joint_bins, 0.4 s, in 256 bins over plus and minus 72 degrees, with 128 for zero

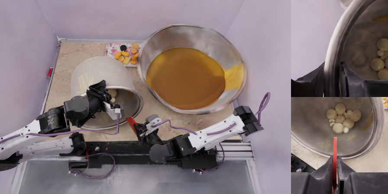R joints 109 67 42 3 71 31, 58 17 240, 80 58 -14, 55 -81 -18, 5. L joints -68 37 51 -31 -33 67, 194 145 335, 80 -54 -25, -34 -6 -94, 22. Camera -172 10 965, 45 -4 -89, -1 -100 4

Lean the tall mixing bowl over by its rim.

128 128 128 128 128 128 0 132 129 131 125 133 126 0
